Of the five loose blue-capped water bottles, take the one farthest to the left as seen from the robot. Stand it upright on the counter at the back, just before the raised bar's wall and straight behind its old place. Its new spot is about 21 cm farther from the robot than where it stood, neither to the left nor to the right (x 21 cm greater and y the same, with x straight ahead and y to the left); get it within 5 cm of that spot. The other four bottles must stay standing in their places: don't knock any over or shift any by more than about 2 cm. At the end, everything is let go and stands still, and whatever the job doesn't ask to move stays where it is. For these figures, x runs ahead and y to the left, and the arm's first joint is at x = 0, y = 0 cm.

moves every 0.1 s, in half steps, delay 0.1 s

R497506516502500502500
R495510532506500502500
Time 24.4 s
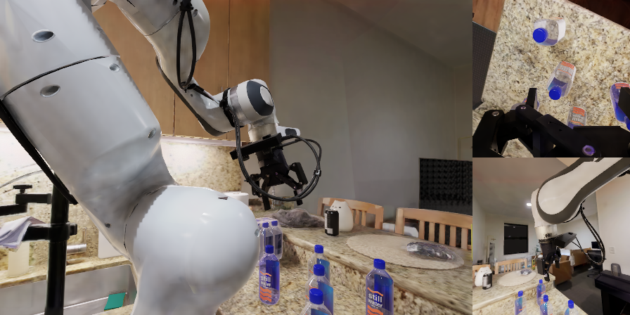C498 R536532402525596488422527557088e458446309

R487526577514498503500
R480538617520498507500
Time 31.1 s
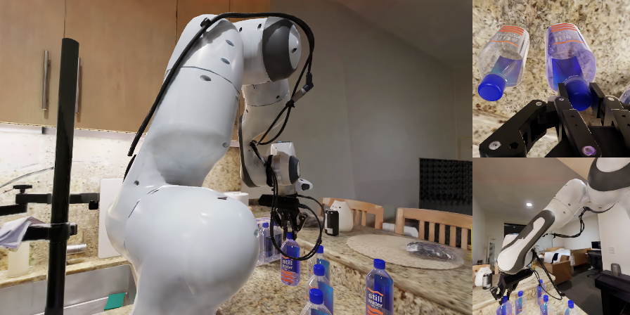C498 R557568468515597520420500560029e507451358

R602502598498494502490
R579502581498494502490
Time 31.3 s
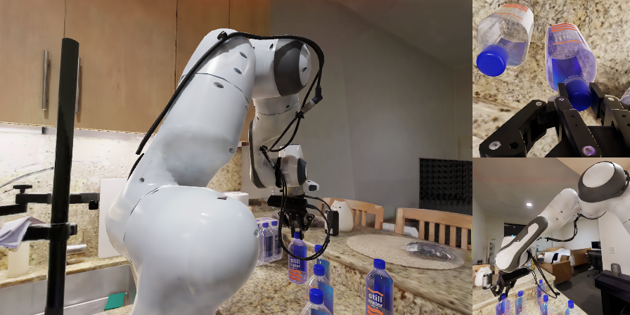C498 R565569475515597520420500560029e513456363

R560502566
R540502547
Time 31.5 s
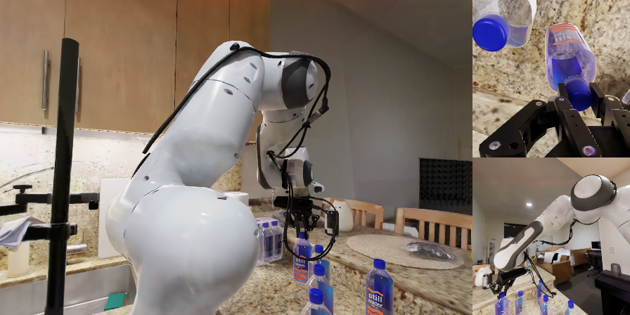C498 R570571479515597520420500560029e517460367

R523500533
R513498524
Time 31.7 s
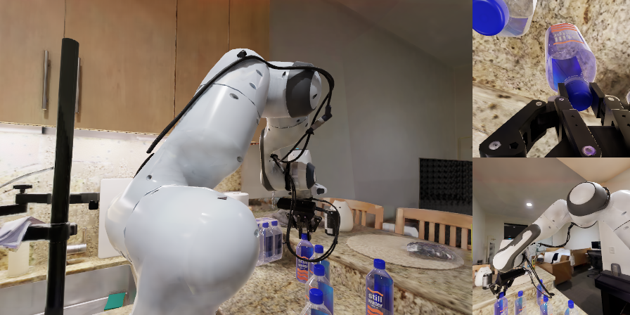C498 R573573482514597520420500560029e519463369

R511496518
R511494514
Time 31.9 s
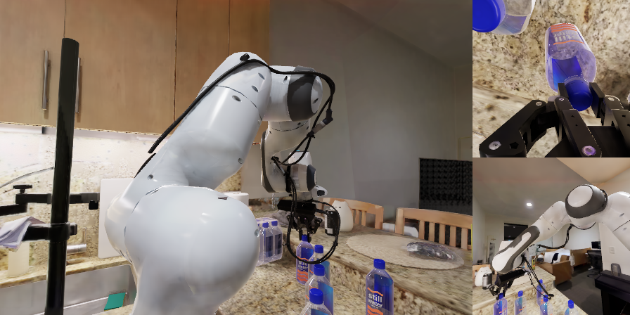C498 R573575483514597519420500560029e520465370

R510496512
R510498510
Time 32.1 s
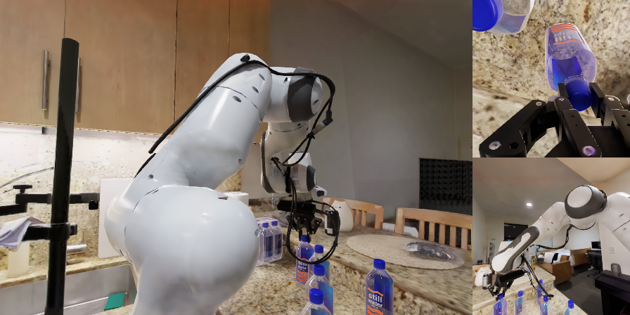C498 R573575483514597519420500560029e520465371

R510502510
R510502510
R510502510
R510502510
R510502510
R510502508
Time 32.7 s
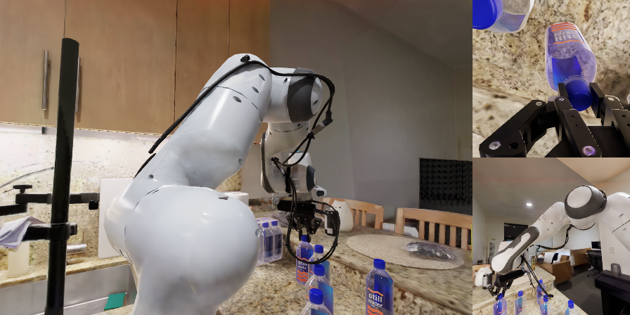C498 R573575483514597520420500560029e520465371

R506502506
R504502502
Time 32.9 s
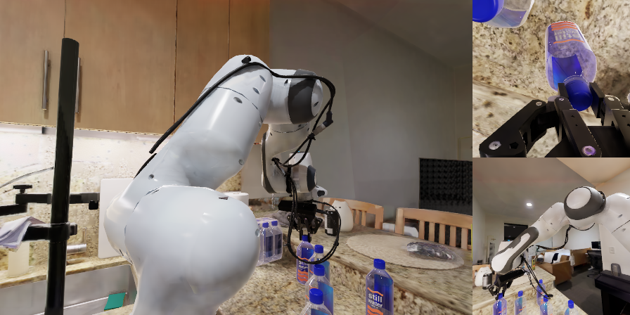C498 R574575484515597520419500559029e521466371

hold
R498502498
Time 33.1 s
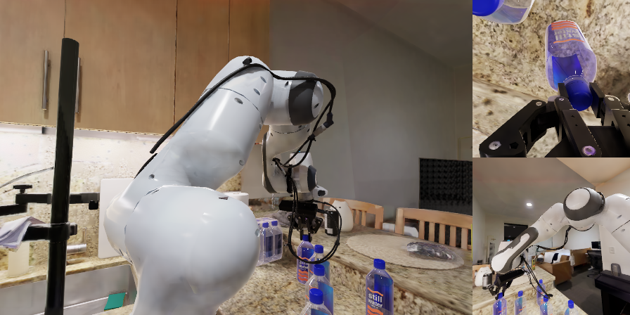C498 R575575485514597520419500558029e521466372

R496502496
R496502496
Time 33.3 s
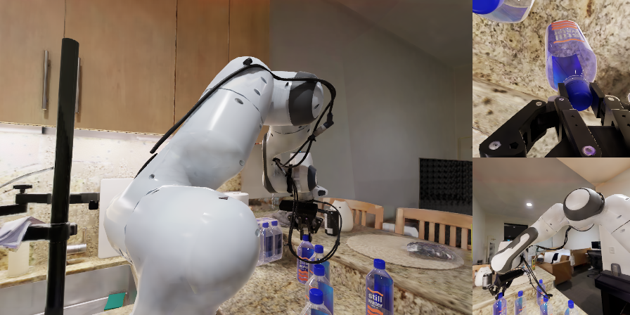C498 R575575485514597520419500558029e521466372

R496502496
R496502496
R496502496
R496502496
R496502496
R496502496500500500540
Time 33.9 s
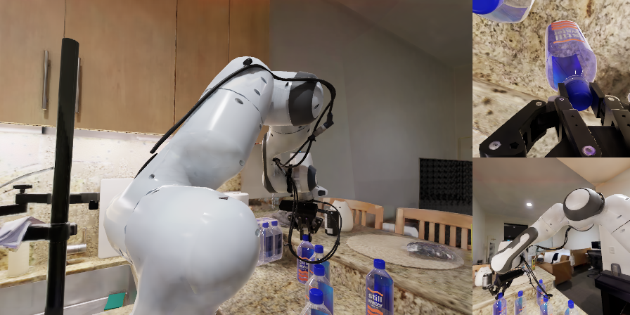C498 R575575485514597520419500558029e521466372

R496500496500500500540
R496496494500500500540
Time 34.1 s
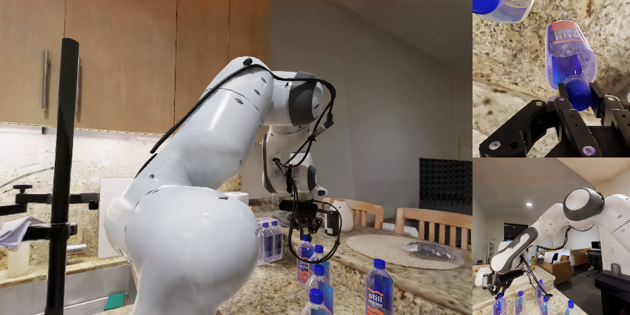C498 R575575485514597519419500558033e521466372

R496488496500500500540
R494458492502500500540
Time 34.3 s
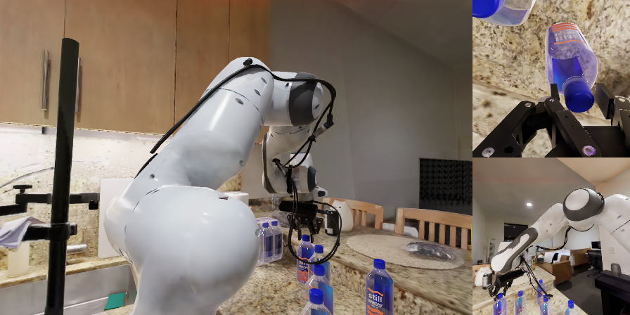C498 R574576484514597519419500558050e521467372

R489430486502500500534
R485396481502500500525
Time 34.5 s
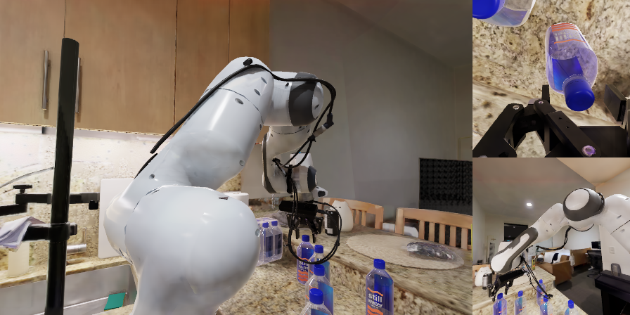C498 R574575484514597519419500558067e521466371

R481372473502500500517
R479374471502500500508
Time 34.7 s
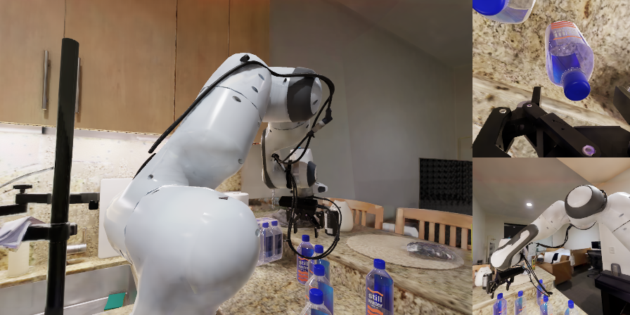C498 R574569484514597519419500558084e519464370

R479390469
R481430473
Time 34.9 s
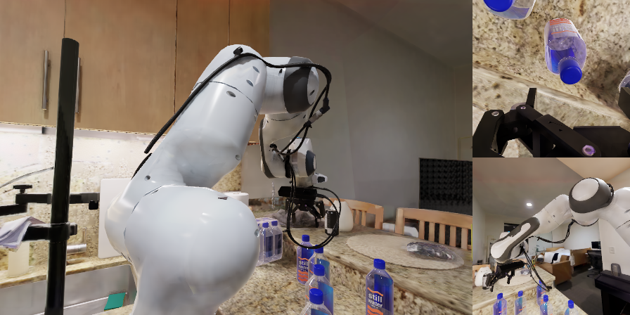C498 R573558483514597519419500559088e516460367

R485462477
R489484482
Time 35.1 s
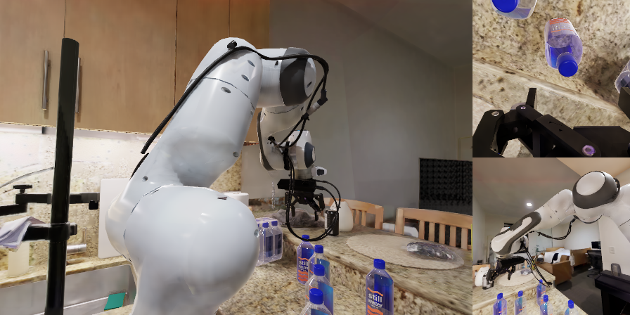C498 R572555482514597519419500559088e515458365

R491492484
R492490488
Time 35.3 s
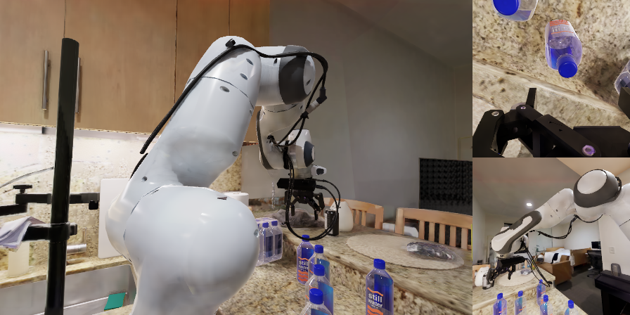C498 R572555481514597519419500559088e515458365

R494486490
R494484492
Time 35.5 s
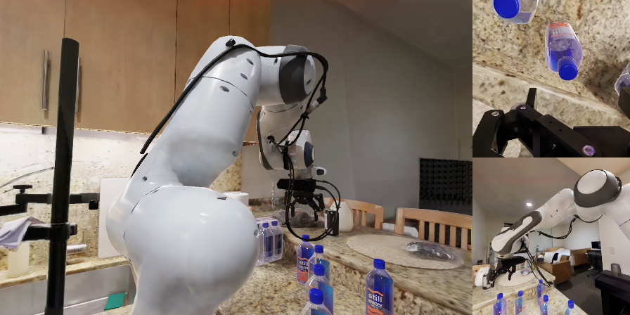C498 R572555481513597519419500559088e515458364

R496486494
R498492496
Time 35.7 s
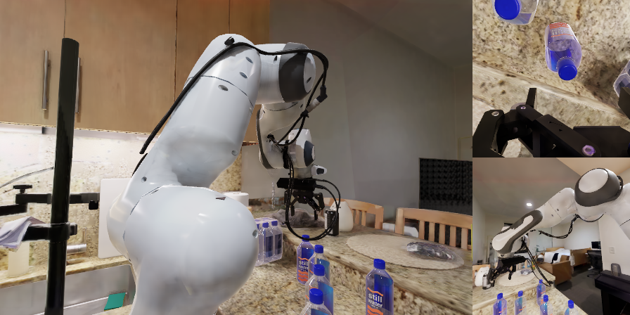C498 R571554480513597519419500558088e514457364

hold
hold
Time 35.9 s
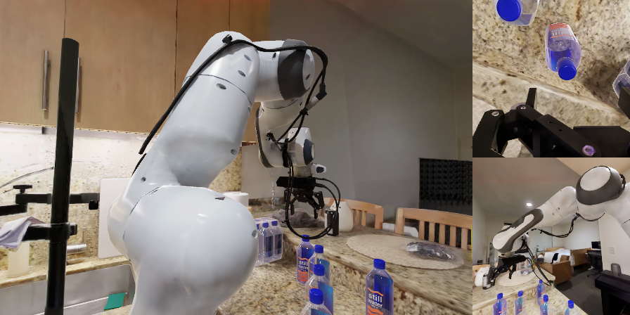C498 R571553479514597519419500558088e514456363

R502502506
R502502506
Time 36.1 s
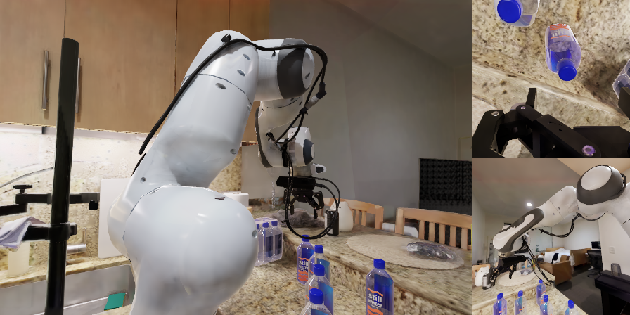C498 R571553479514597519419500558088e514456363

R502502506
R502502504
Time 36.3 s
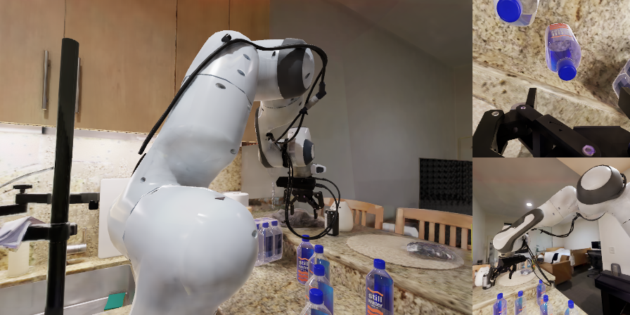C498 R571553479514597520419500558088e514456363

R502502504
R502502504
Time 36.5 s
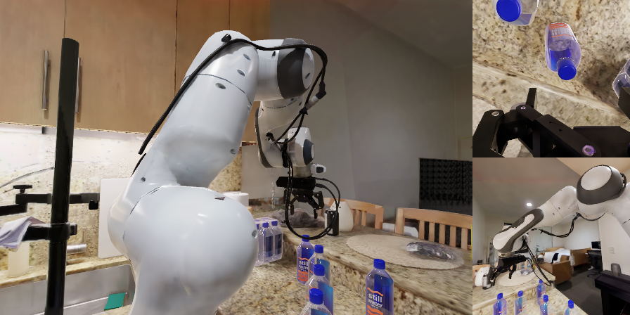C498 R571553479514597520419500558088e514456363

R502502504
R502502504
R502502504
R502502504
R502502504
R502502504
R502502504
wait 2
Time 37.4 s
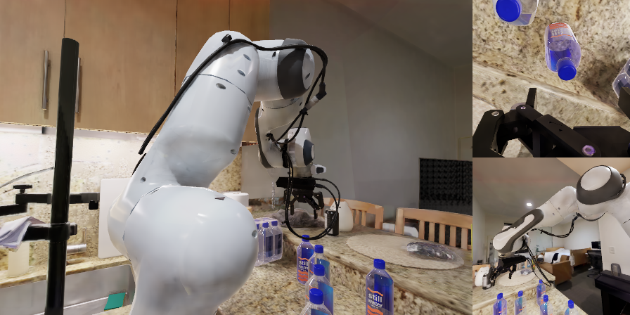C498 R571553480514597520419500558088e514456363

hold
R502498502
